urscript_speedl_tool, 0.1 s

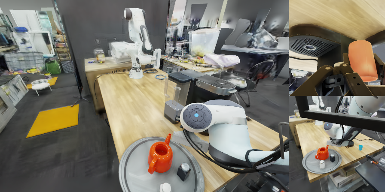R 243 435 467, 30 69 66, -91 0 41, 37. Camera 531, 0 50 87, 100 -1 0

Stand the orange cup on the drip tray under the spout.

speedl(in_tool([-0.044, -0.178, 0.072, -0.33, 0.00, -0.34]), a=5)
rq_move(255)
